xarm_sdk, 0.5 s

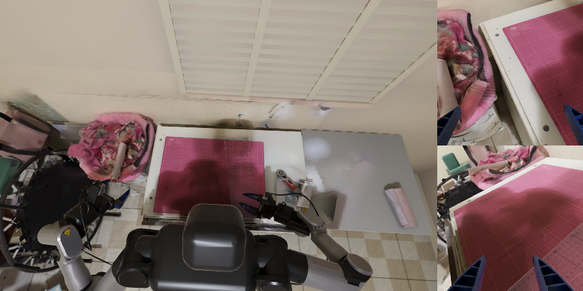R 236 -160 109, 35 90 -25, 85 -42 -32, 47. L 244 416 229, 75 -31 -59, -38 -93 1, 102. Camera 54 -29 1178, 40 1 -92, 5 -100 1
right.set_servo_cartesian([236.3, -159.8, 108.8, -128.9, -66.1, 15.2])
right.set_gripper_position(393)
left.set_servo_cartesian([243.6, 416.2, 229.1, 179.0, -54.0, -21.4])
left.set_gripper_position(850)

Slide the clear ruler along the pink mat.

right.set_servo_cartesian([218.8, -175.3, 122.2, -102.0, -63.8, -17.8])
right.set_gripper_position(386)
